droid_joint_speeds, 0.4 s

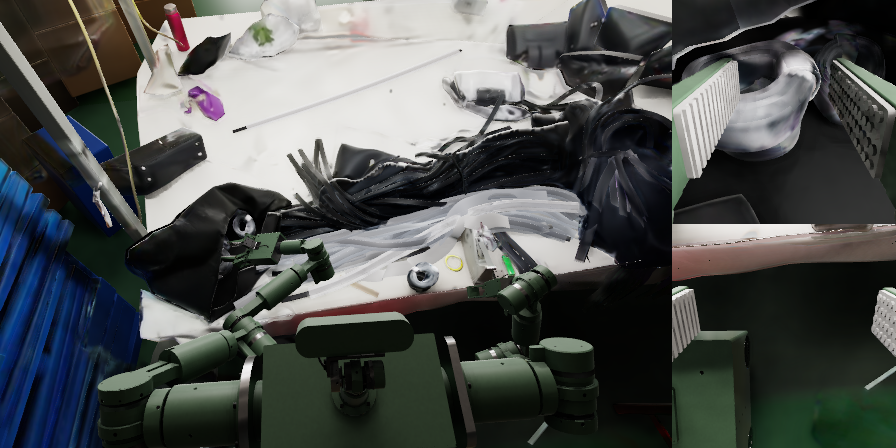R joints 123 -86 74 133 16 -146 -150, 318 -435 138, 29 1 -96, -2 -100 -2, 85. L joints -124 -123 127 -34 55 111 -115, 545 349 103, 27 84 -47, 95 -31 0, 49. Camera -124 30 1277, 54 -3 -84, -7 -100 -1

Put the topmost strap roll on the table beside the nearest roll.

[0.00, 0.00, 0.00, 0.00, 0.00, 0.00, 0.00, 0.00, -0.32, -0.07, -0.15, 0.60, -0.18, -0.16, -0.30, 0.40]
